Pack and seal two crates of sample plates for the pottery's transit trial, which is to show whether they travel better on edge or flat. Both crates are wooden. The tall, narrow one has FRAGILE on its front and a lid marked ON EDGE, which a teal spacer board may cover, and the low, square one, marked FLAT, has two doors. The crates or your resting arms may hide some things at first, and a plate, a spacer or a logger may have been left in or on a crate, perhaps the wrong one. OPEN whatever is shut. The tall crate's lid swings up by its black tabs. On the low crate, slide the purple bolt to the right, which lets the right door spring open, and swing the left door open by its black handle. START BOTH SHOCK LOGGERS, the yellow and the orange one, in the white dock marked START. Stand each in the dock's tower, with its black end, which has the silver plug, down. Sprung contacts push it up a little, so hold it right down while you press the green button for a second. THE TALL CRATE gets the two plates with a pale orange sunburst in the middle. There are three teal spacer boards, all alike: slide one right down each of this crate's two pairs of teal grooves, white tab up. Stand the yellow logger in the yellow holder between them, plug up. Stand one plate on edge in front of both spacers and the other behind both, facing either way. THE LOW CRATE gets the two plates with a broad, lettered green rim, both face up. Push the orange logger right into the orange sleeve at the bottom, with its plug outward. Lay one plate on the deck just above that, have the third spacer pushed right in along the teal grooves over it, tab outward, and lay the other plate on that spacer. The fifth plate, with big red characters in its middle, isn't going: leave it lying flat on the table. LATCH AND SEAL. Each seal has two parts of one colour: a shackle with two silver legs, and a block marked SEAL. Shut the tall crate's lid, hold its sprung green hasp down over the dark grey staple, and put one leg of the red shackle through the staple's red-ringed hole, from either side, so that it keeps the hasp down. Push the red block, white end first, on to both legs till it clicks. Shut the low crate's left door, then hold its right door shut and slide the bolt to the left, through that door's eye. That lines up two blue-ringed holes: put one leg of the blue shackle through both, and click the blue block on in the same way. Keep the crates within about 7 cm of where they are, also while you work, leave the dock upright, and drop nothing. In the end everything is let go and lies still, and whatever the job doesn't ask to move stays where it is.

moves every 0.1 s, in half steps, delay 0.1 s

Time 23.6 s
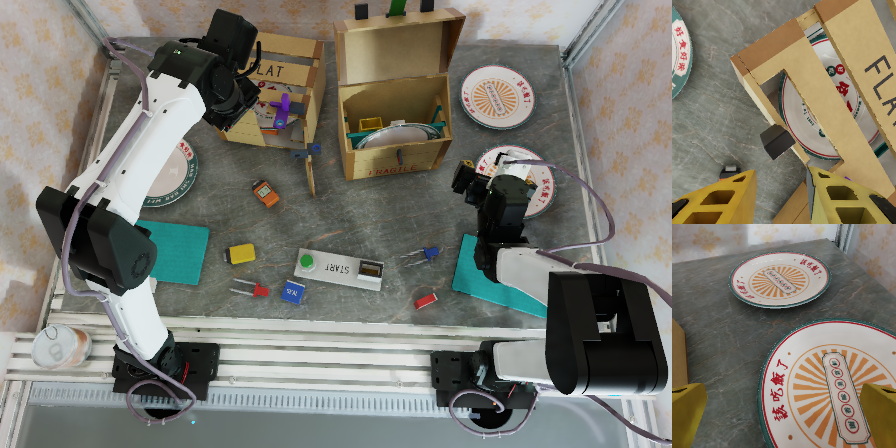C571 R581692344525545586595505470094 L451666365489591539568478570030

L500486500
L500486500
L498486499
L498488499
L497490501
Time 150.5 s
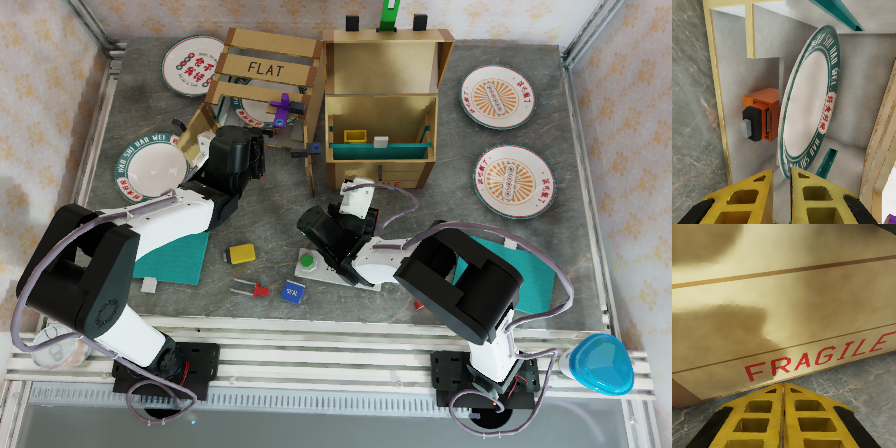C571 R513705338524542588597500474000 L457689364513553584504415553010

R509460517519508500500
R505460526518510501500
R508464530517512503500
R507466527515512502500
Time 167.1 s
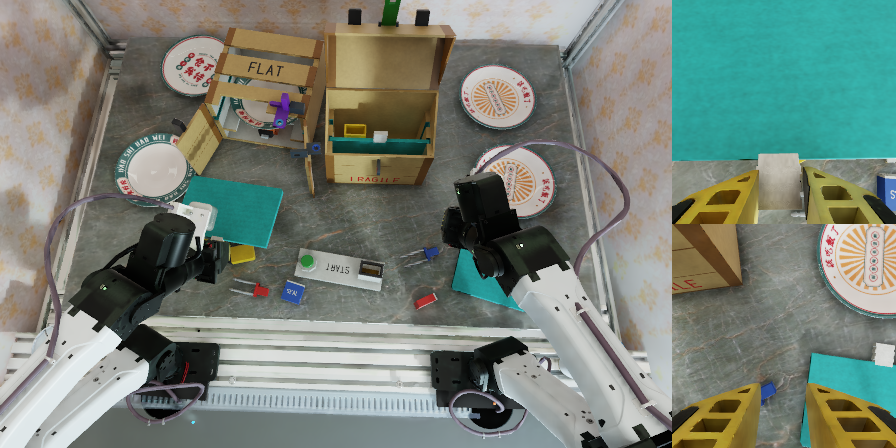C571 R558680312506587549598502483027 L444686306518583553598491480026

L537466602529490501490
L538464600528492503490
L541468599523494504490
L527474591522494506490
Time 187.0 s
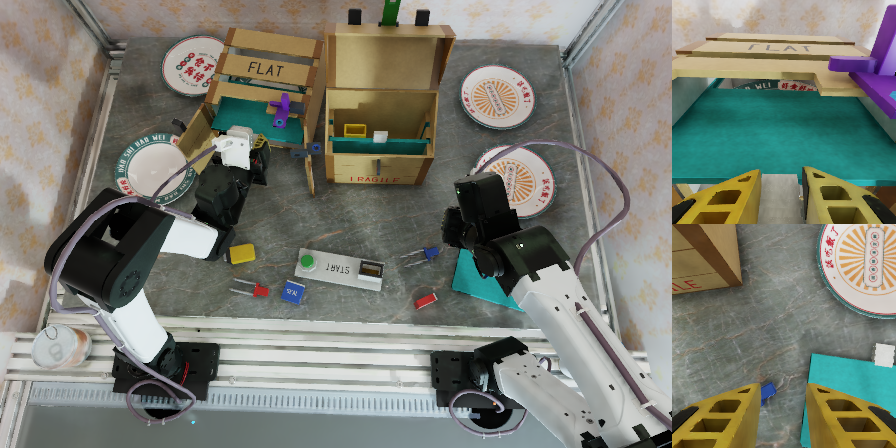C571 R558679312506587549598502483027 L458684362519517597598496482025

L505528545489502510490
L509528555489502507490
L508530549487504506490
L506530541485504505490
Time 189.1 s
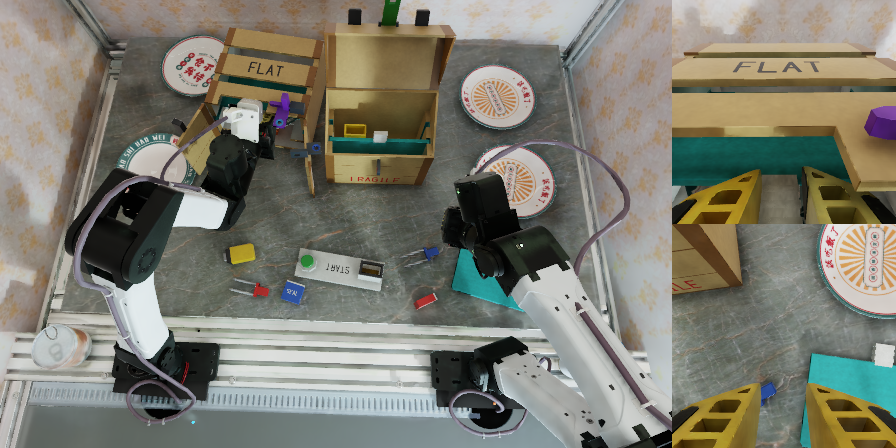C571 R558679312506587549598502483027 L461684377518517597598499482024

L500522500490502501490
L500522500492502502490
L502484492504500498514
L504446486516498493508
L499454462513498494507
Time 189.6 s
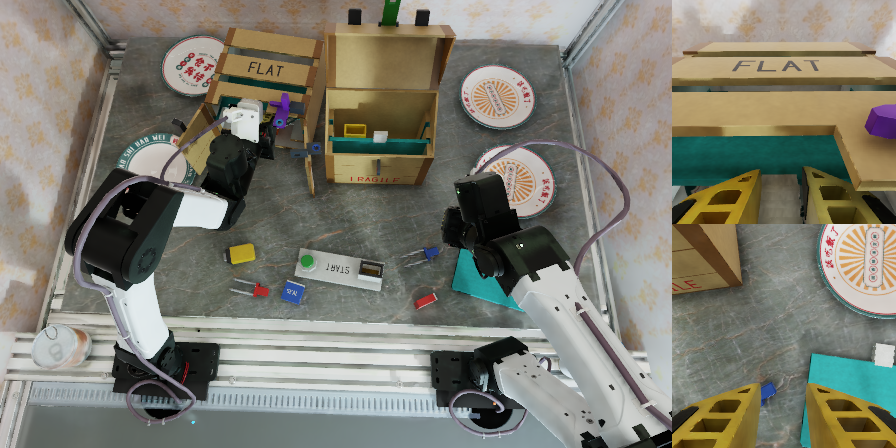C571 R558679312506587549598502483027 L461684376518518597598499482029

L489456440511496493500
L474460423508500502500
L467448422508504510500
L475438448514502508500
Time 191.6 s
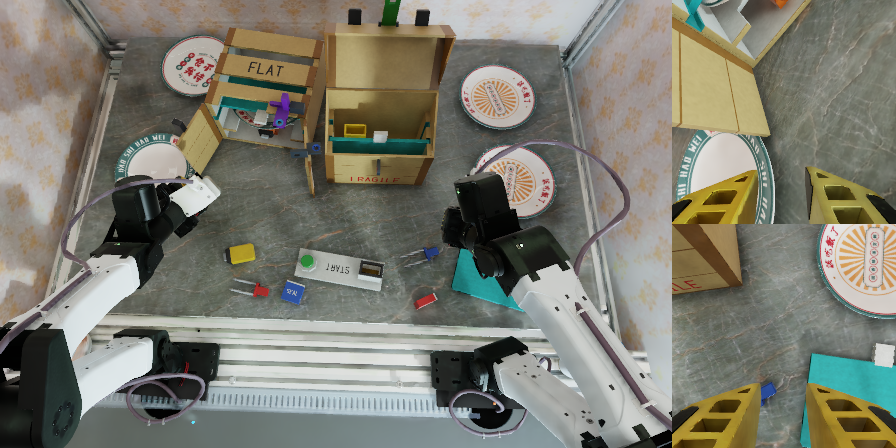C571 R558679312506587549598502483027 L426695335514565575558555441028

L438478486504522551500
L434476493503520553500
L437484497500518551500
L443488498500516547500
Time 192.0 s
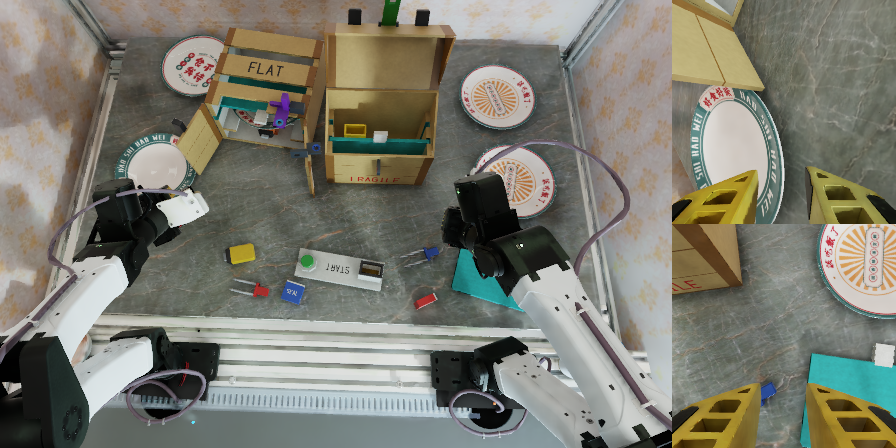C571 R558679312506587549598502483027 L417698330506572569539562432028

L448492501500512542500
L458492503502508532500
L463488508503504530500
L462482512505502526500
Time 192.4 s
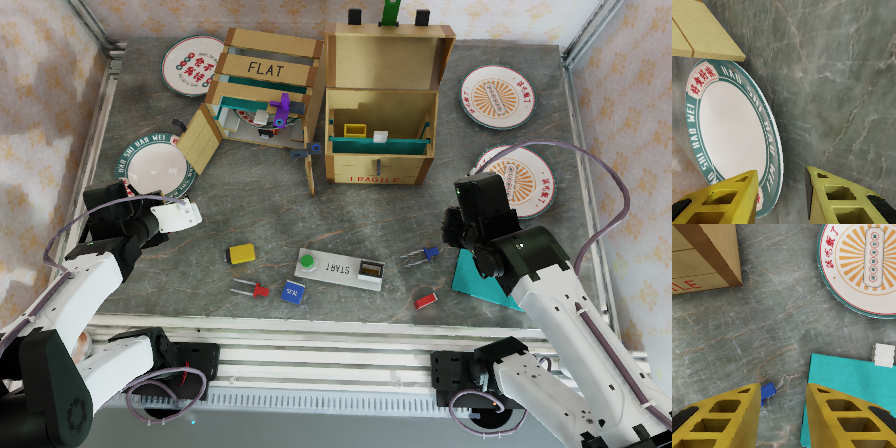C571 R558679312506587549598502483027 L411700328500577564524562426028

L463480515506502525500
L461480514507500523500
L465480512507500523500
L471478513508500519500
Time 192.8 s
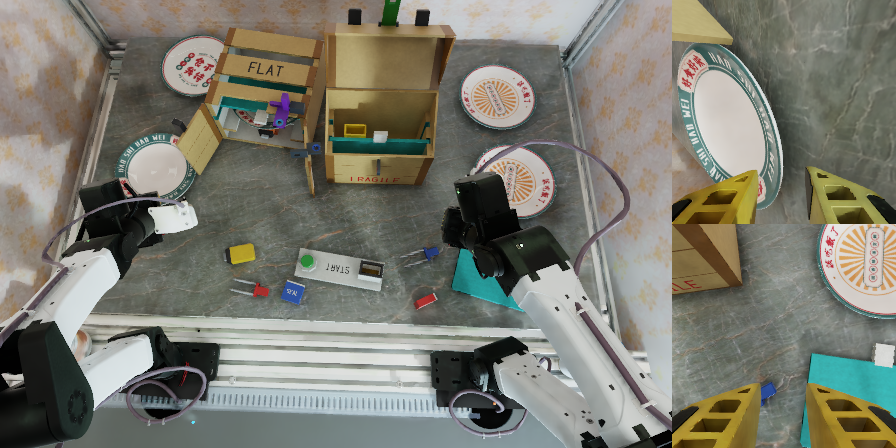C571 R558679312506587549598502483027 L408701328496578563517562423028

L475482515506502517500
L475486518506502517500
L479484515506502513500
L482480515509500512500
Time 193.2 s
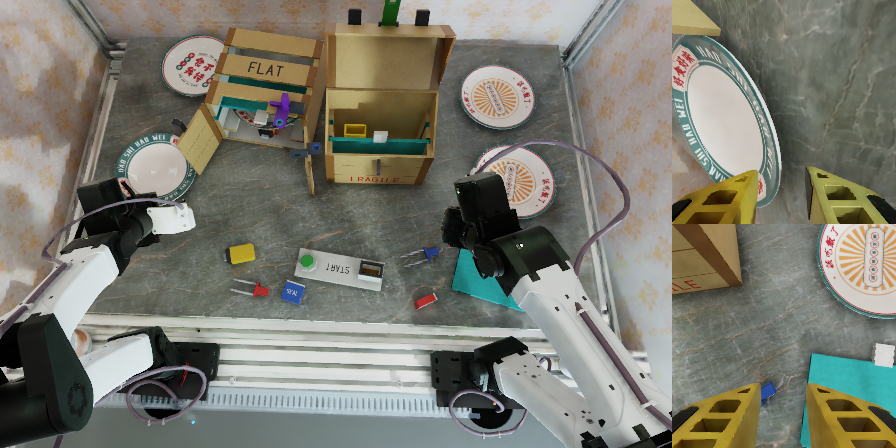C571 R558679312506587549598502483027 L407703328495579561511561421028

L482474517513498510500
L485474517511496509500
L485474517511496509500
L485474517512496507500
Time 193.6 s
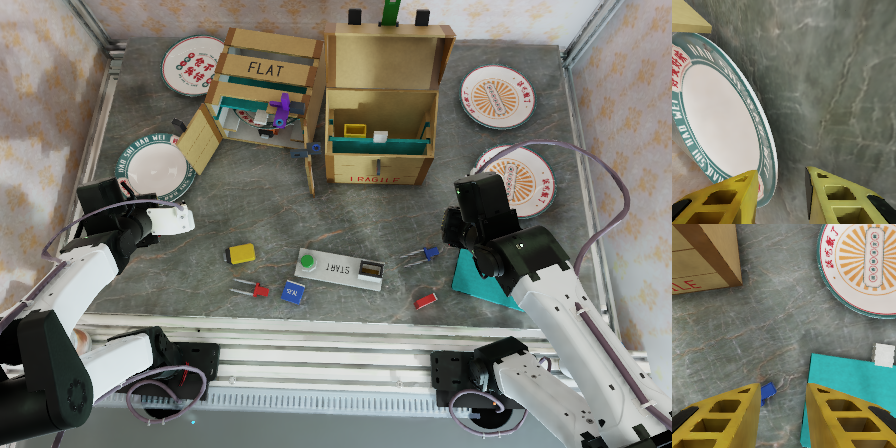C571 R558679312506587549598502483027 L406703328495580560510560421028

L486476515512496507500
L490478513510496506500
L493480512510498506500
L497482510510498503500
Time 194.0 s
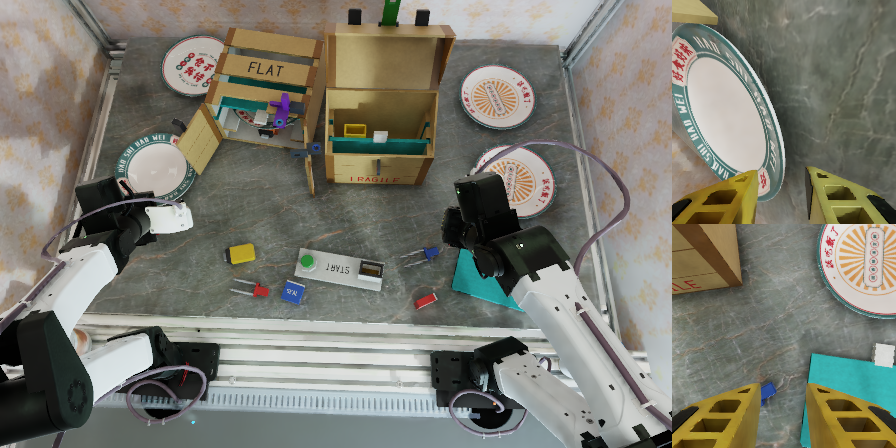C571 R558679312506587549598502483027 L405702329492579561509562422028

L499488506506500501500
L501496503
hold
L503504499
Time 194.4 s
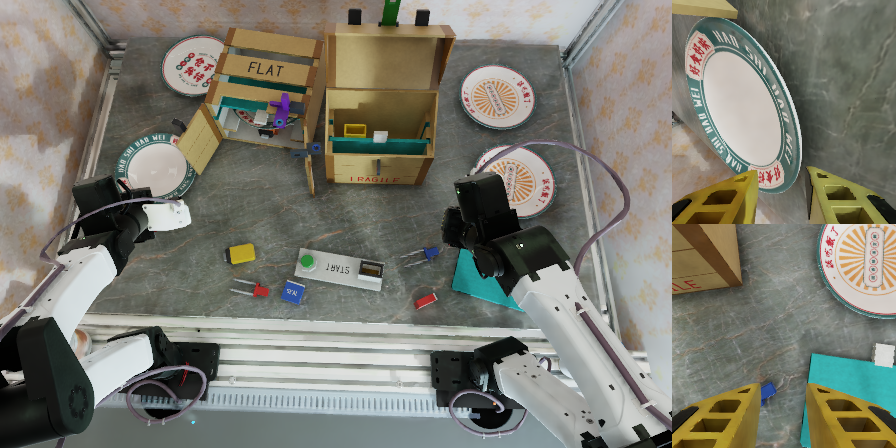C571 R558679312506587549598502483027 L404699330490576564509565424028

L503504499
L503504499
L504504498
L504504498
L504504498
L502504497
L501504498
L501504498
L503504499
L504504498
L503504499
L507518509505500499500
L509532520513498498500
L511554513509498496500
L510560503503496495500
L504538505504496498500
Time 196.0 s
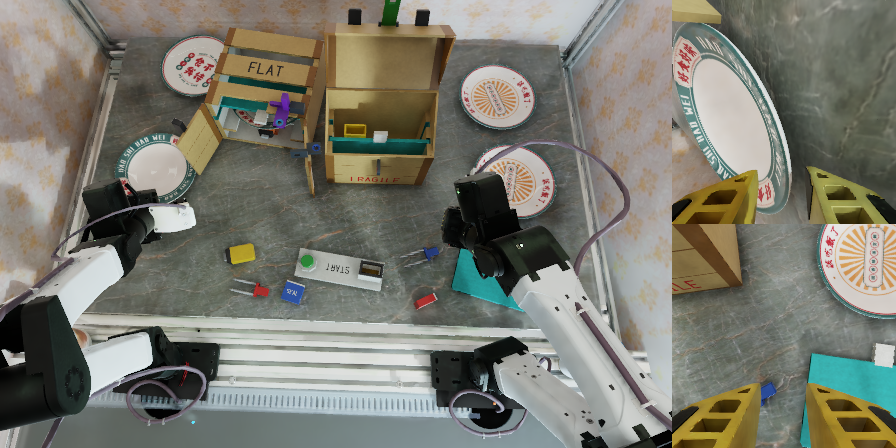C571 R558679312506587549598502483027 L405706331491575565509566425028

L500508519508496498500
L500498523507496500500
L500496523505496499500
L499494525
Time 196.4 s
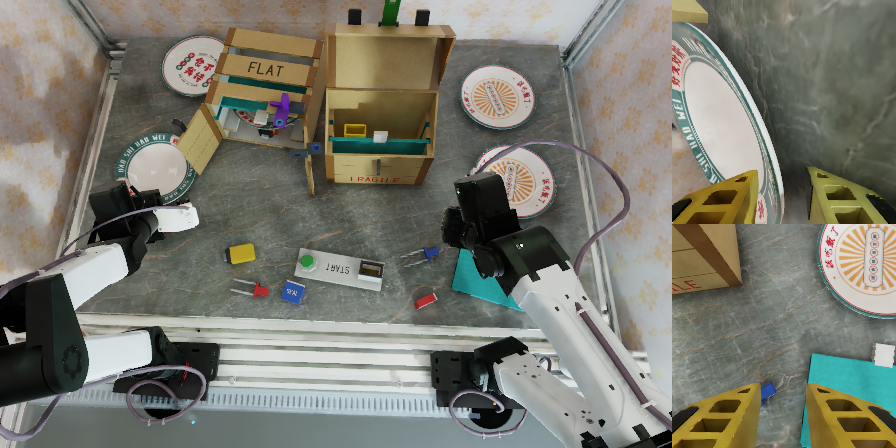C571 R558679312506587549598502483027 L405708333491573568509568427028

L496492526
L496492523
L494498517500496500500
L493506512496496500500
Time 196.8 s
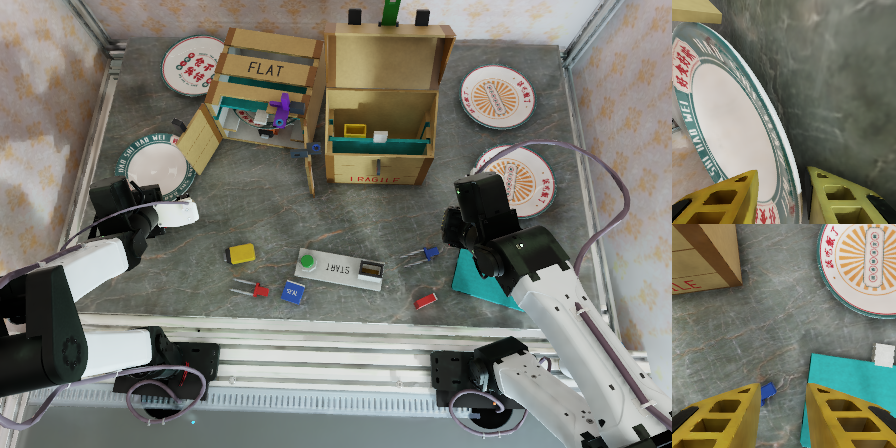C571 R558679312506587549598502483027 L405707336491572568509569428028

L492512509493496500500
L490510508493496500500
L491508504495496501500
L494508499495498501500
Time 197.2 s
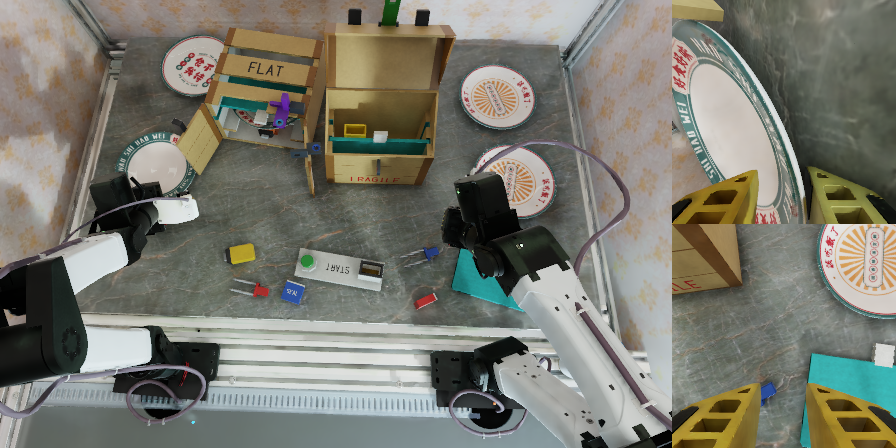C571 R558679312506587549598502483027 L404708337491573568509568427028

L497508498495498501500
L497508498495498501500
L497508498495498501500
L495508497495498501500
L496508495
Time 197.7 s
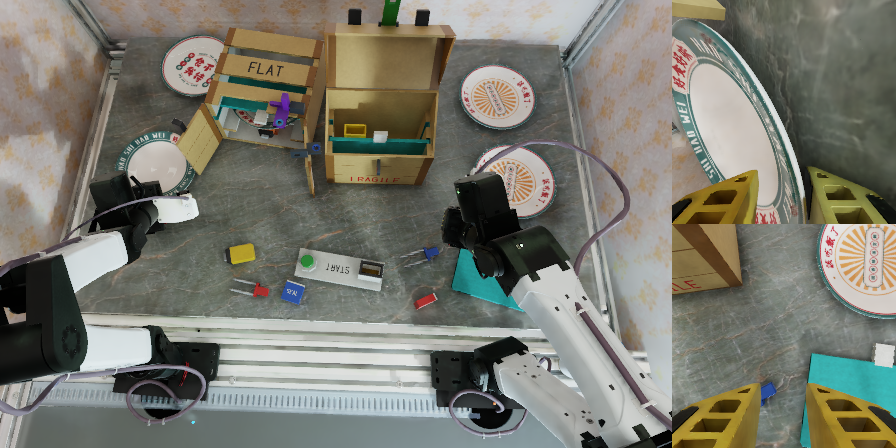C571 R558679312506587549598502483027 L404708338491573567509568427028

L497508493
L499508495
L499508495
L500508496
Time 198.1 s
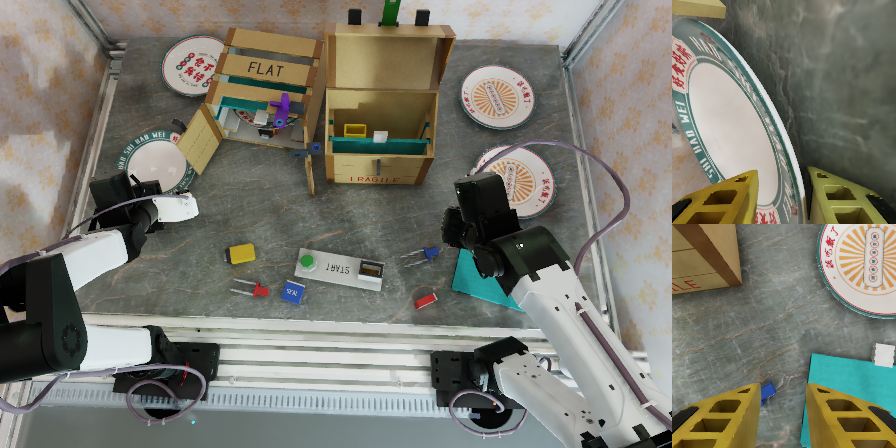C571 R558679312506587549598502483027 L404708338491574567509568427028

L501506494
L501508494
L496498491510498499491
L493486489523498500491
L498488487534500502488
L500490488541500501493
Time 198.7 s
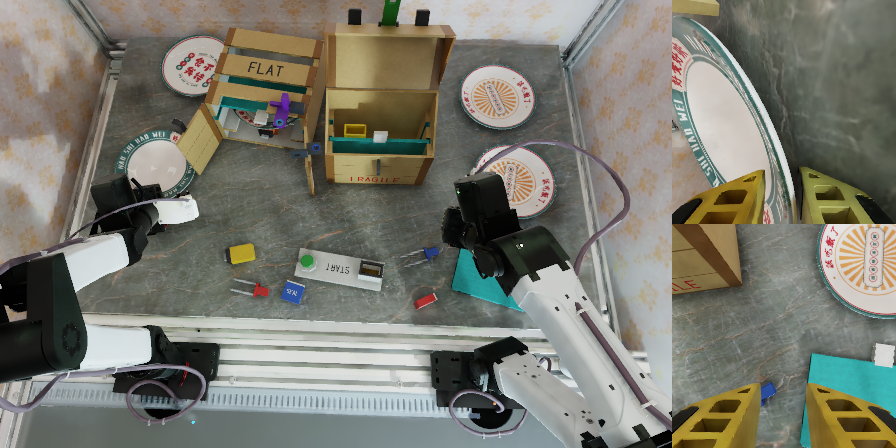C571 R558679312506587549598502483027 L404709337490571569509570429018

L505496484535502500500
L507506481526502499500
L507510481514502497488
L506512483505502496488
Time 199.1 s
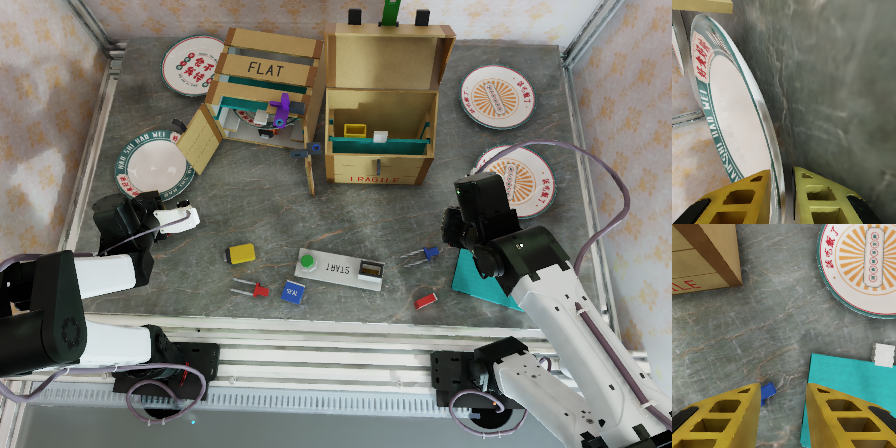C571 R558679312506587549598502483027 L403708336488558580507581442009

L506510483
L506512483
L506512483
L506492483494502494496
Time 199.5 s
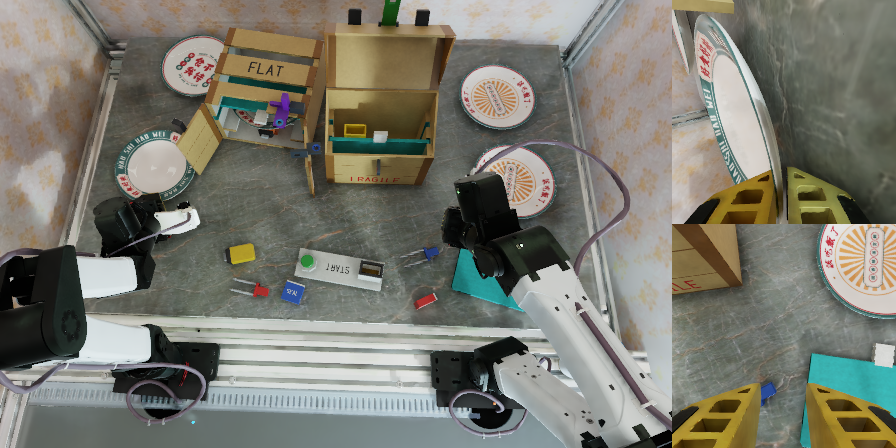C571 R558679312506587549598502483027 L403708336488557581507582444006

L507472485490500494496
L504446498497500498496
L500428516506498501496
L497438524512498503496
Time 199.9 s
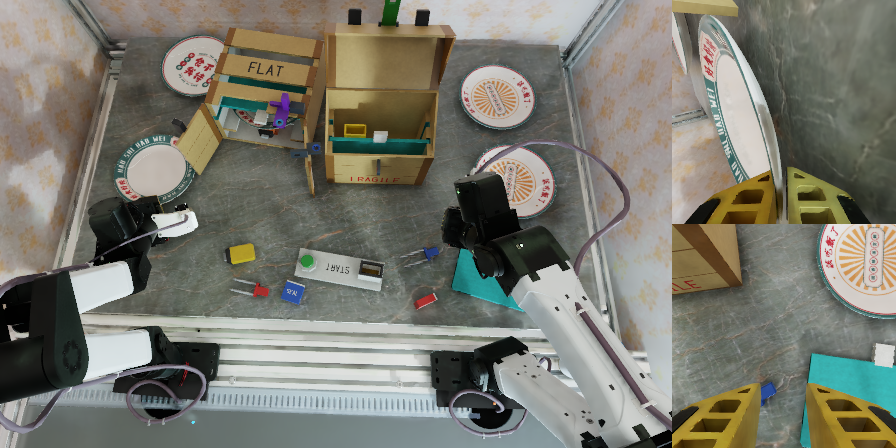C571 R558679312506587549598502483027 L404705333489561578508579439005

L497444528514498504496
L494448529517498503496
L494448529517498503496
L494448529519498504496
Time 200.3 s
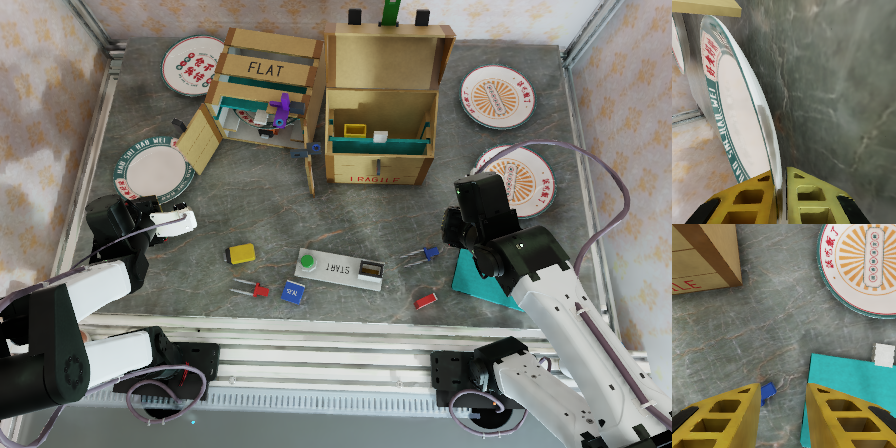C571 R558679312506587549598502483027 L404705332489562578508578438005

L494448529519498504496
L494450529519498504496
L495454527517498503496
L495458527517498503496
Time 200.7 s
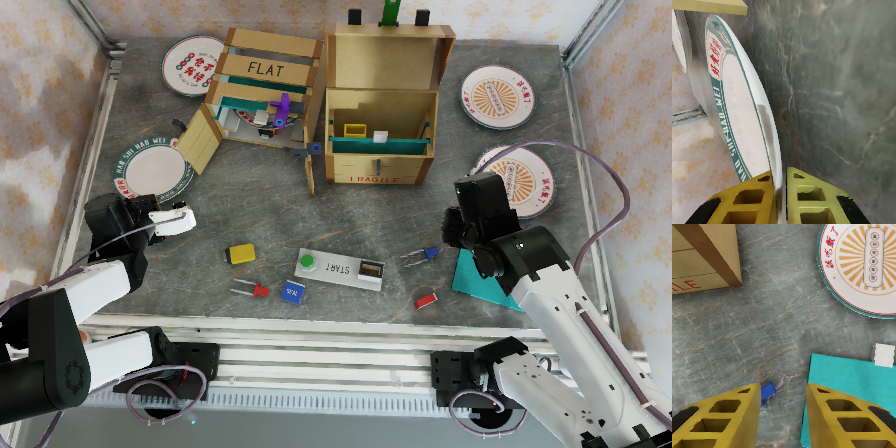C571 R558679312506587549598502483027 L403703333488562577509578438005

L498460527517500503497
L499464525517502503497
L499470521515502502497
L498476515512502503497
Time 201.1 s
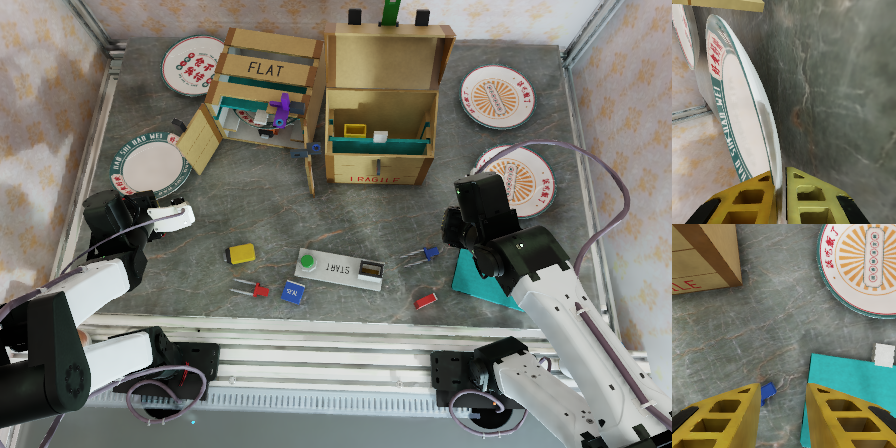C571 R558679312506587549598502483027 L403701334487560579509580440005

L500480512511502502497
L499486509506502501497
L501492505
hold
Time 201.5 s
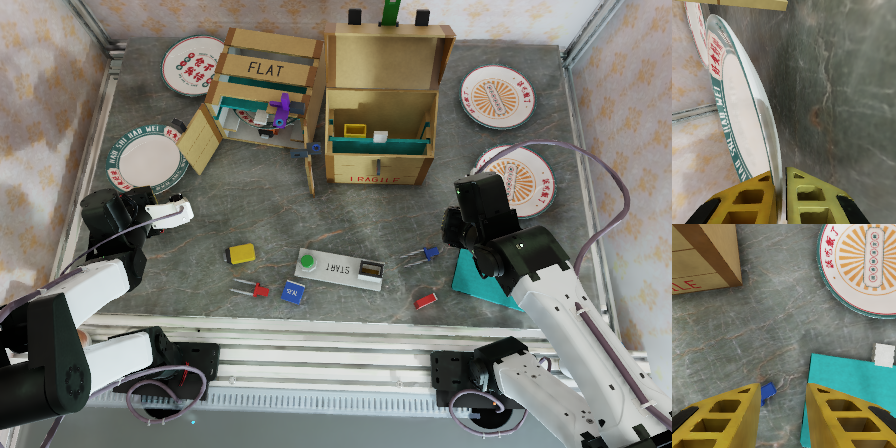C571 R558679312506587549598502483027 L403699336487556581508583444005

hold
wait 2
L503498479502512501497
L503494460503522502497
L499476448511528502497
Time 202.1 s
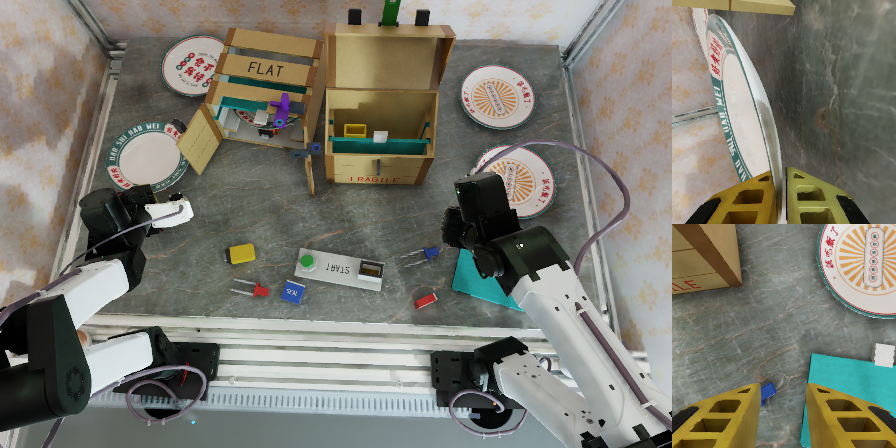C571 R558679312506587549598502483027 L403696336489554584506584447005

L494478436510528499497
L505476430511534497497
L515472428511538493497
L523454427517542494497
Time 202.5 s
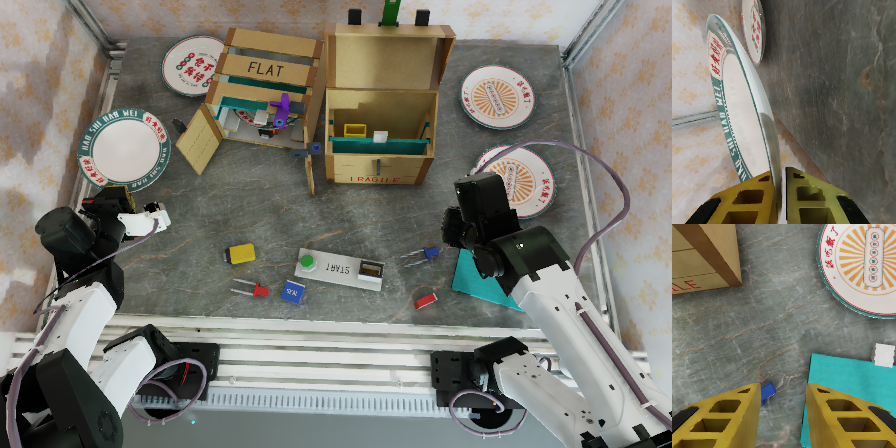C571 R558679312506587549598502483027 L397683330494538592498592461005

L526440429522544495497
L538438429522544495497
L546434432520542493497
L566442437515538495497
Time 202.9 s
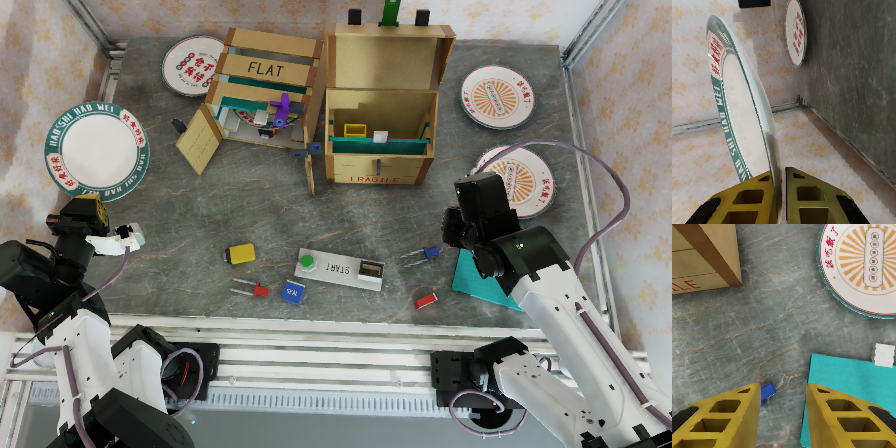C571 R558679312506587549598502483027 L394668320503521598489597480005

L579456442509530496497
L598490457497528493497
L604522471487526490497
L596540483479522488497
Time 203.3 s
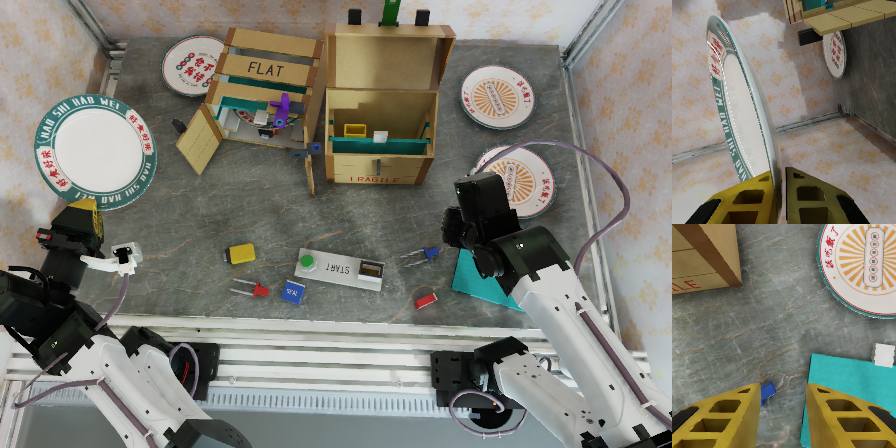C571 R558679312506587549598502483027 L405654312515507599475597497005

L584568499470508484497
L563588512463492485497
L534592518460480485497
L518606525455476485497
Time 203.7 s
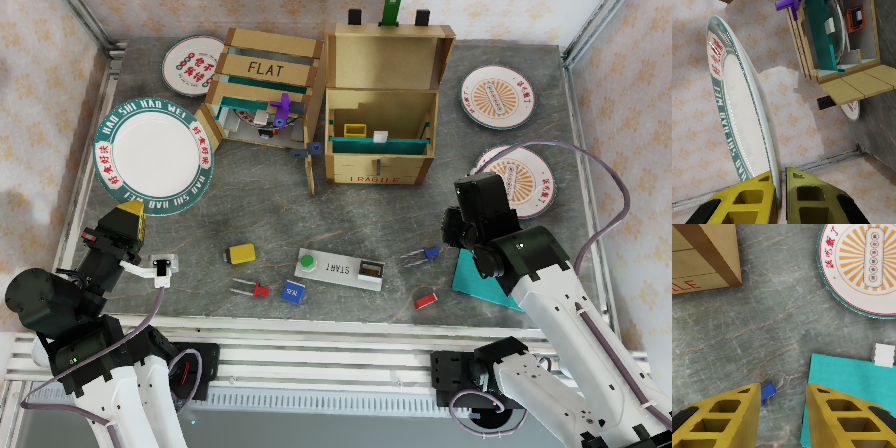C571 R558679312506587549598502483027 L425653310533508594472596502005

L510614530452474487497
L523618532451480492497
L517604526457484493497
L516596528463486496497
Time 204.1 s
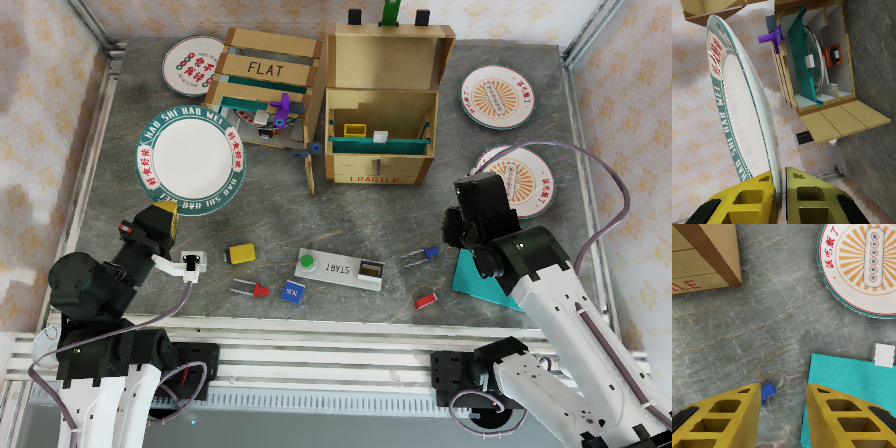C571 R558679312506587549598502483027 L435662313536520591476596488005

L521584531470490496497
L539578535473498495497
L531562526480500495497
L522552530481496496497
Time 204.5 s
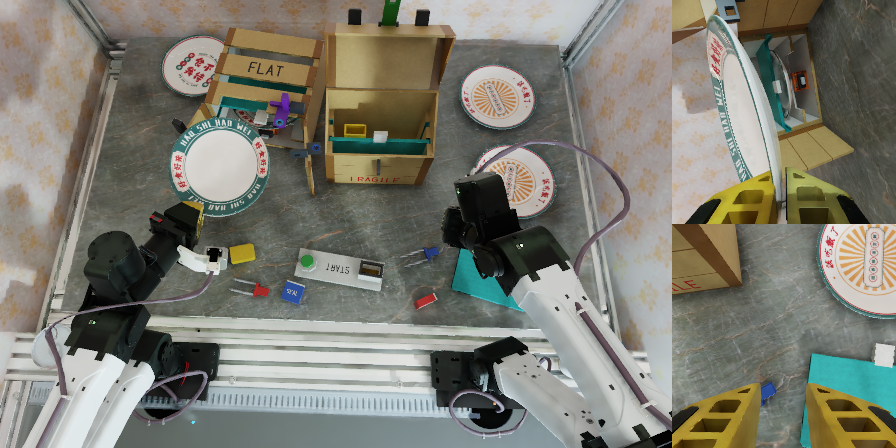C571 R558679312506587549598502483027 L442673316538535585476593473005

L514542534483494497497
L513536536485494498497
L512528535488496497497
L504514535495494497497
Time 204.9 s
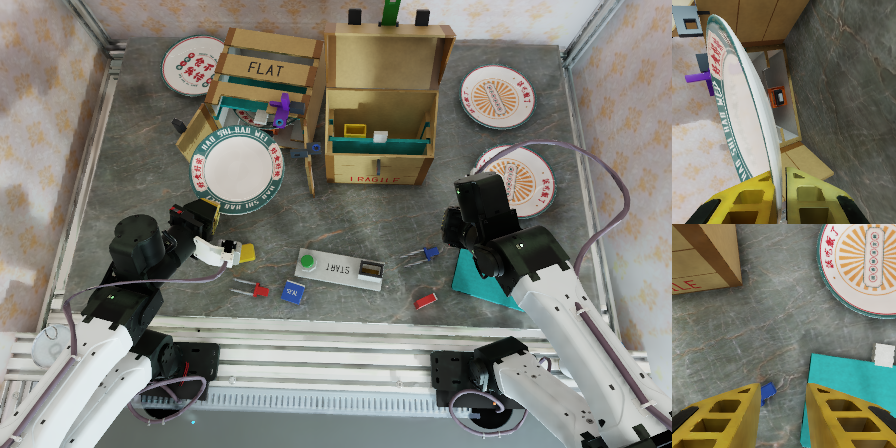C571 R558679312506587549598502483027 L445681320539545580475589462005

L502492539502494497497
L502488536505494496497
L499494529501494498497
L497506524497496498497
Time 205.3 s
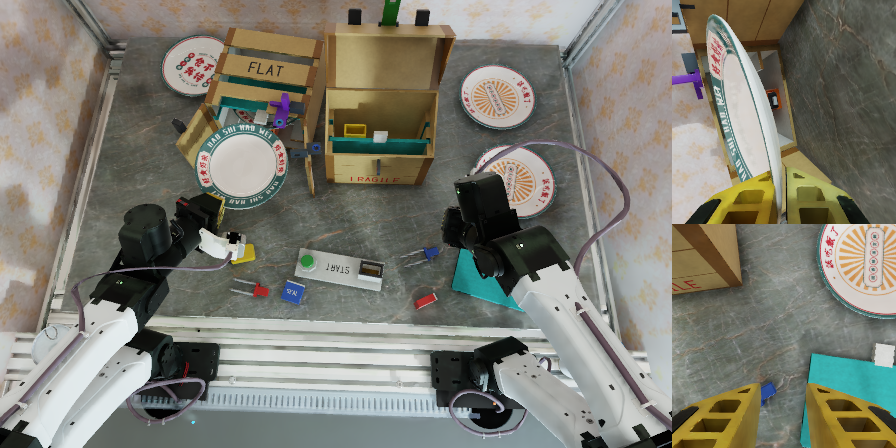C571 R558679312506587549598502483027 L446682324539546580476589461005

L497514521493496500497
L498518520490496501497
L497516517491496499497
L495512513494496499497
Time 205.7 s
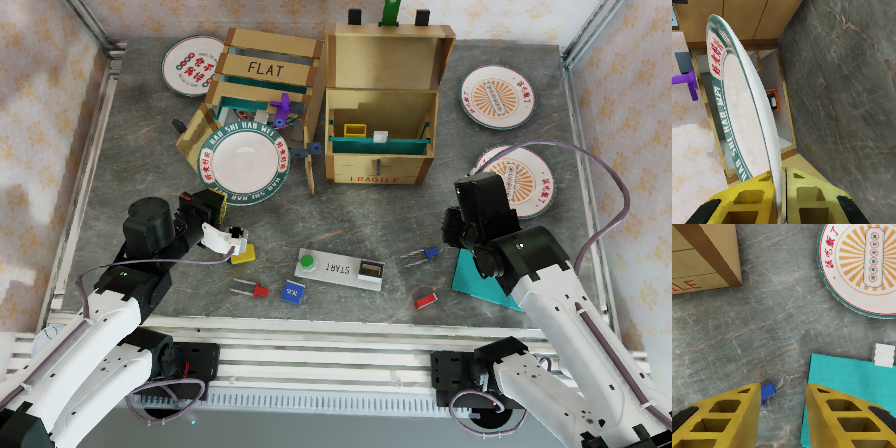C571 R558679312506587549598502483027 L447683326539548579476588458005

L495508509
L493506508
L494508506
L494508506
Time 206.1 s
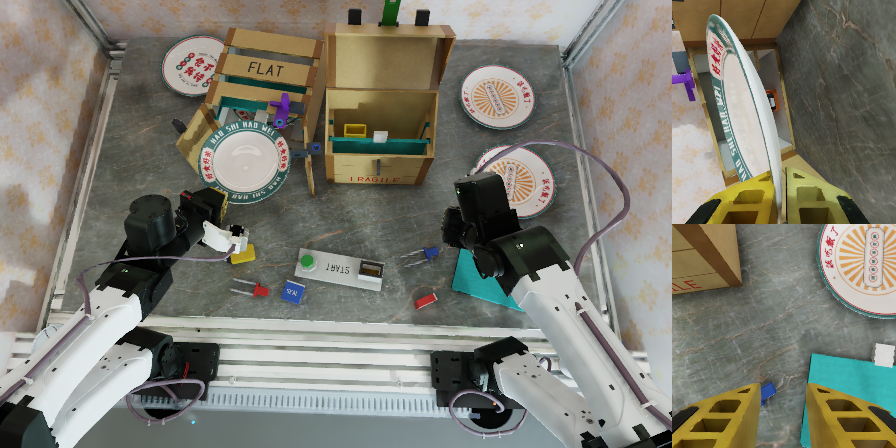C571 R558679312506587549598502483027 L447684327539549578476587458005

L497506505
L498504503
hold
hold
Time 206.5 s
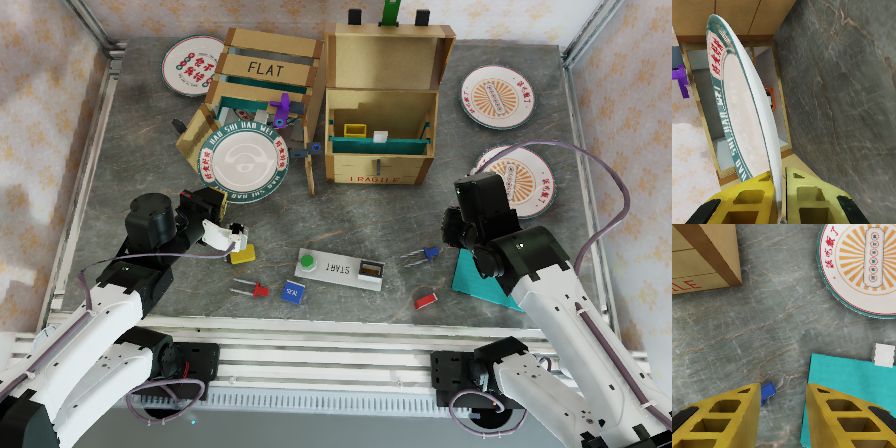C571 R558679312506587549598502483027 L446684327538550578477587456005

hold
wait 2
L505498508498502499497
L507494516495502497497
L511488537498502499497
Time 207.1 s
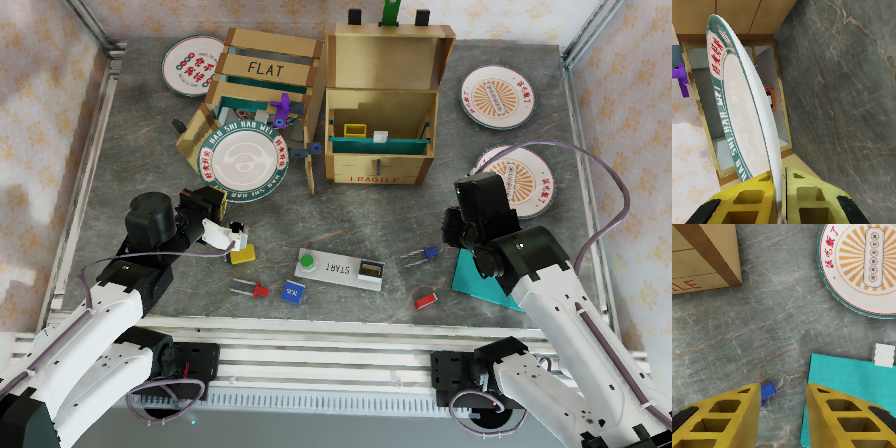C571 R558679312506587549598502483027 L447684328538550578477587456005

L511484548504502500497
L512492554
L510496553503504502497
L510496553
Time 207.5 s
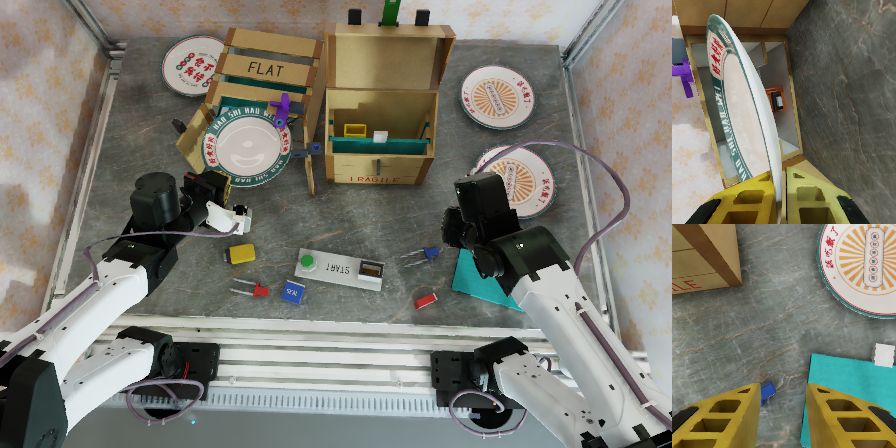C571 R558679312506587549598502483027 L448683336538550578478587455005

L513494552
L513496552503504502497
L514500550
L512504549
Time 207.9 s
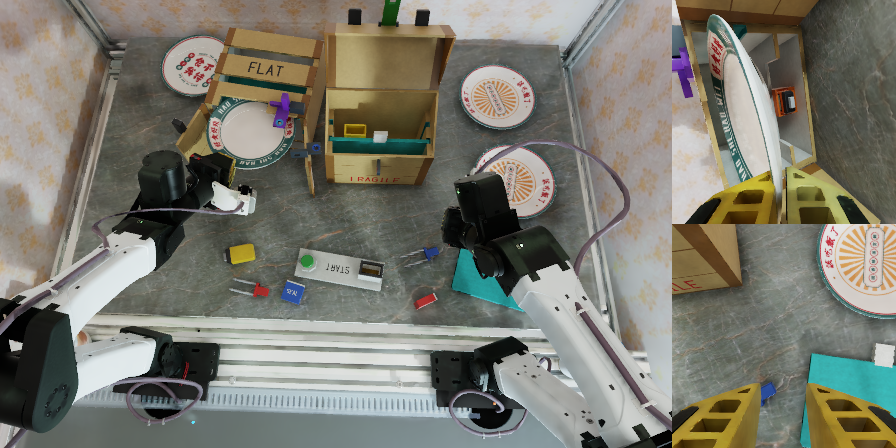C571 R558679312506587549598502483027 L450683345539550578478587455005

L512506549
L512508549
L511508551
L511508551500502504497
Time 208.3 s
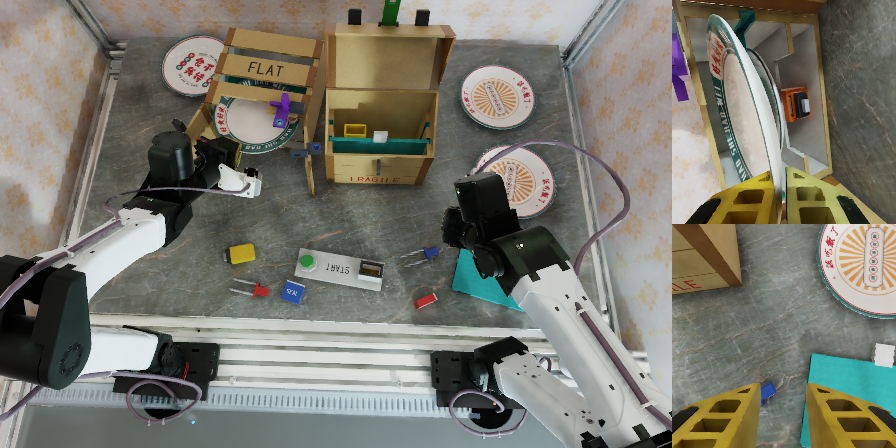C571 R558679312506587549598502483027 L452683354539550578478587455005

L510508550
L511510548
L510516546497502505497
L506528541494502506497
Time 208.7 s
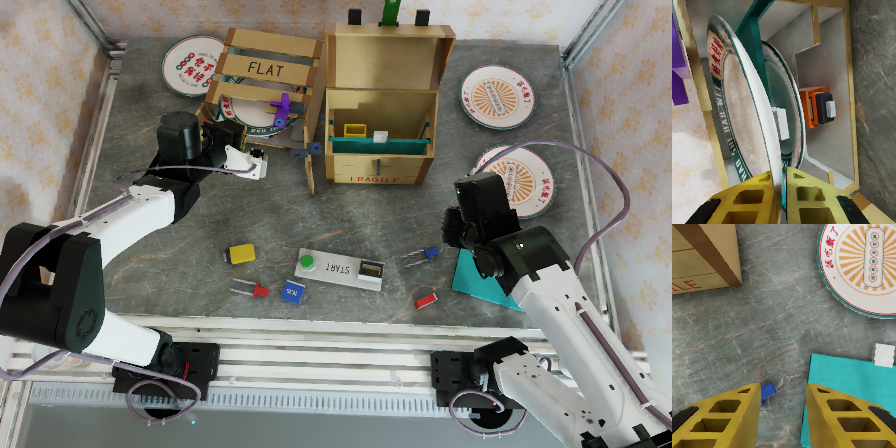C571 R558679312506587549598502483027 L454683364539549578478587456005

L505536534490502505497
L502534520489502507497
L503526511491504507497
L503520507494504506497
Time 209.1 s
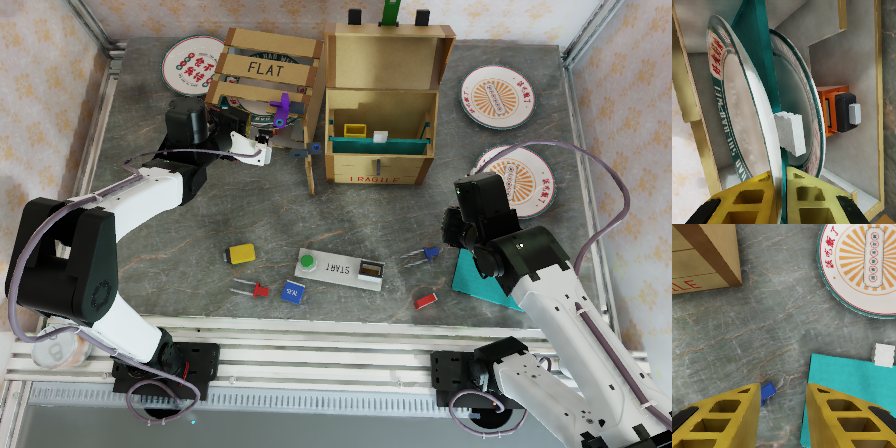C571 R558679312506587549598502483027 L455685371539549578479587456005

L504516505495504504497
L504518505495502504497
L504516505495502504497
L506514506
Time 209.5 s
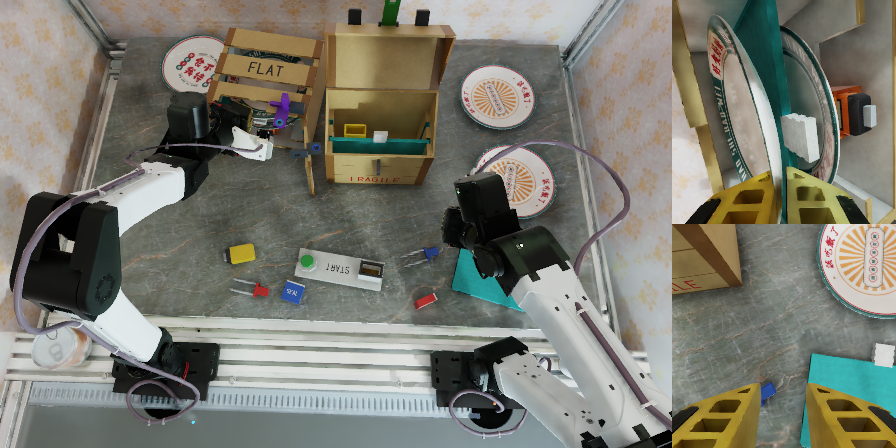C571 R558679312506587549598502483027 L456684373539549578479587456005

L507510509498502503497
L505512503
L504518498495502504497
L504516498495502504497
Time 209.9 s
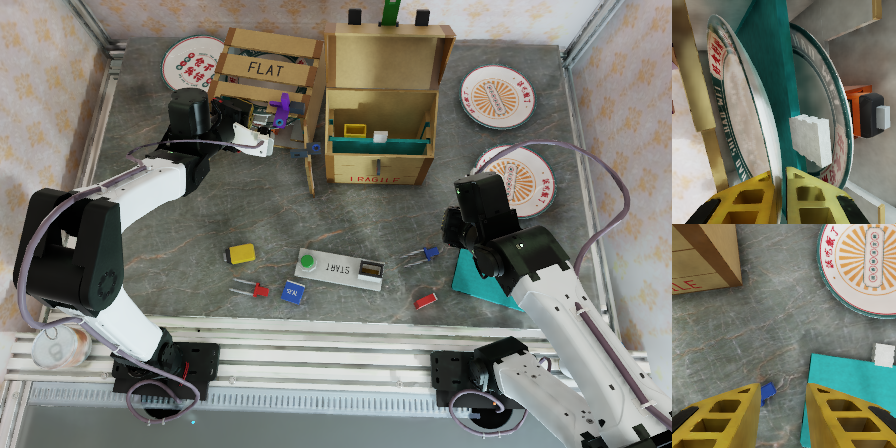C571 R558679312506587549598502483027 L457684375539548579479588457005

L504514498
L504514498
L504514498
L504514498
L504514498
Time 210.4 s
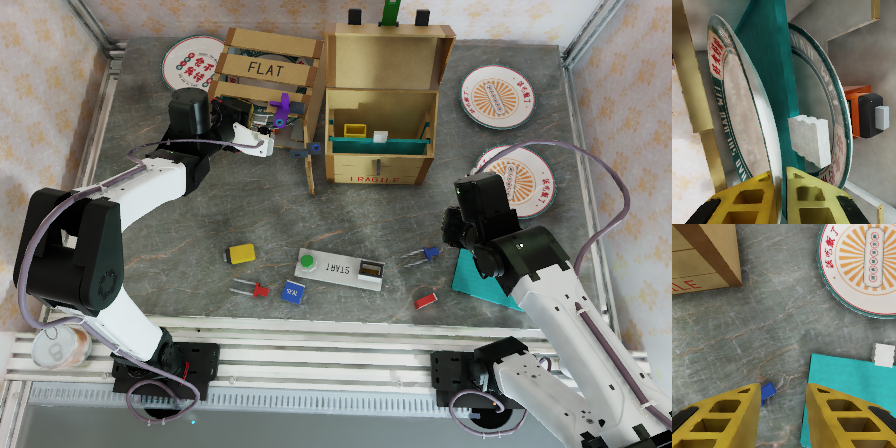C571 R558679312506587549598502483027 L457684375539548578479588457005

L504514498
L492494505502496501497
L483476513507488500497
L480466514510488499497
L478456517513486498497
L478456517513486498497
L479456515513486498497
L480468509510490499497
L483478506507494500497
L483484501504496500497
L482490499
L481496496502498501497
L485500493
L486506489499500502497
L489512487498502503497
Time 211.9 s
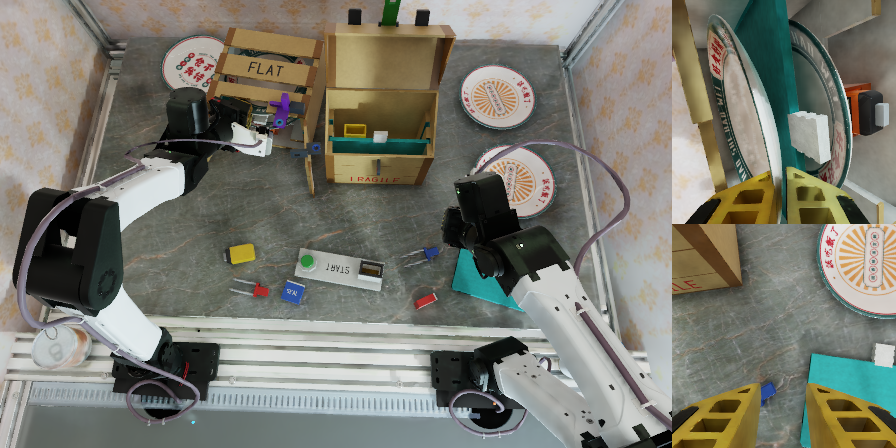C571 R558679312506587549598502483027 L456684375539548578479588456005

L490514485
L489514487
L489514487
L490514485
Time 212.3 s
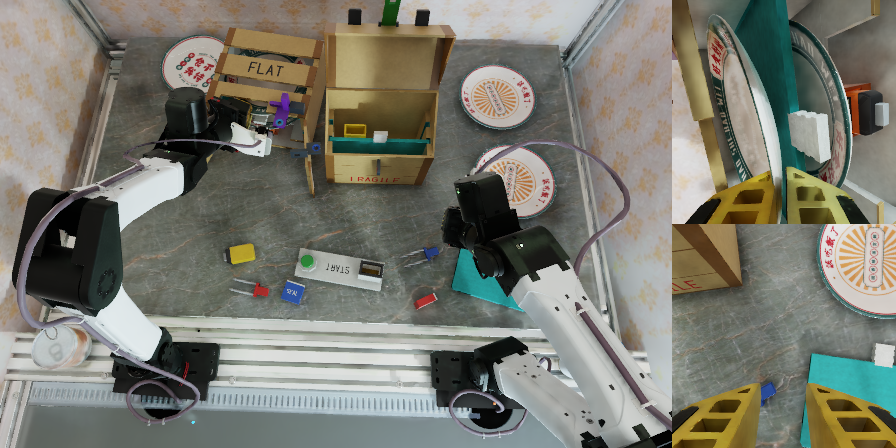C571 R558679312506587549598502483027 L456684375540548578479588457005

L490514485
L489514487
L491512488
L491510488
L493504491
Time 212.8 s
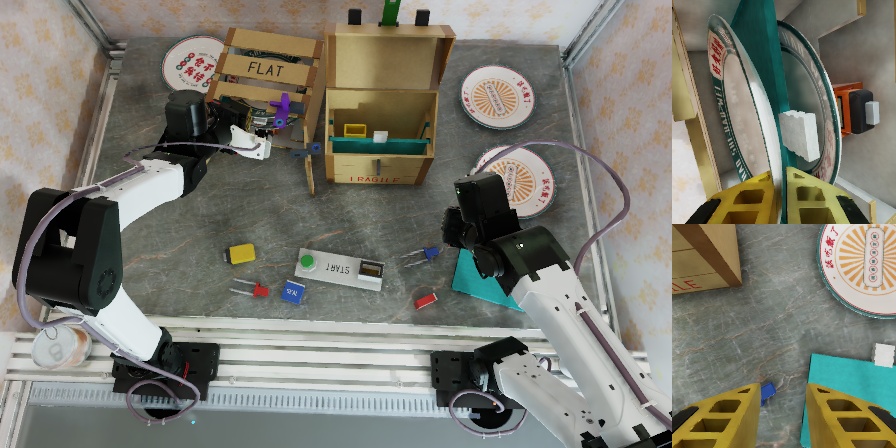C571 R558679312506587549598502483027 L455685374540549577478587457005

L494500494
L494500494
L494500494
L495500497
